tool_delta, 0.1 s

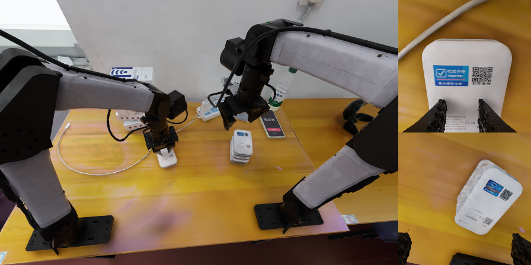R 145 376 343, 1 100 -1, 92 -1 38, 85. L -99 523 322, 1 100 -1, 93 0 38, 29. Camera 553, 4 78 62, 100 -6 0

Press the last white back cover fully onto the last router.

R500500500500500500501 L499501492500501499499
